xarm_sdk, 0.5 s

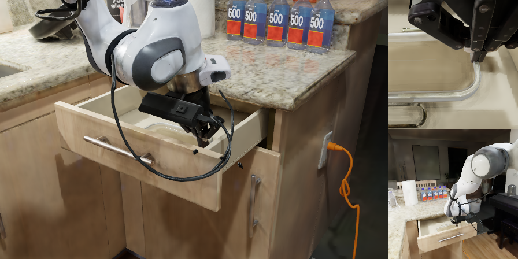R 688 57 -106, 31 -4 -95, -9 -100 1, 3. Camera -39 -345 328, 78 46 -43, 51 -86 0
arm.set_servo_cartesian([687.6, 57.4, -106.0, 179.5, -18.4, -5.2])
arm.set_gripper_position(32)

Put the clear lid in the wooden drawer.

arm.set_servo_cartesian([682.4, 58.9, -107.5, 180.1, -18.1, -5.1])
arm.set_gripper_position(2)
